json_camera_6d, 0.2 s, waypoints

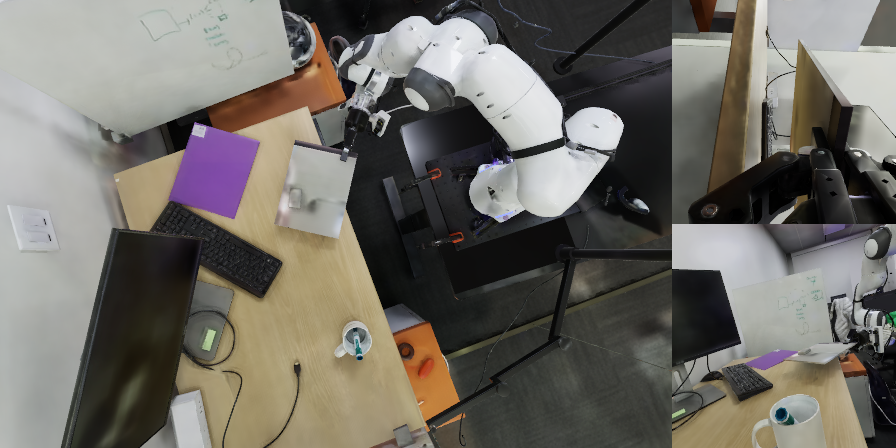R 27 -221 1089, -31 94 -14, 2 -14 -99, 7. Camera 1126, 0 -9 -100
{"arm": {"position": [0.027, -0.221, 1.089], "rotation": [0.949, 0.315, -0.024, 0.022, -0.142, -0.990], "gripper": 0.007}}

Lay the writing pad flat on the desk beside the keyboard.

{"arm": {"position": [0.029, -0.174, 1.105], "rotation": [0.964, 0.265, -0.029, 0.005, -0.126, -0.992], "gripper": 0.000}}
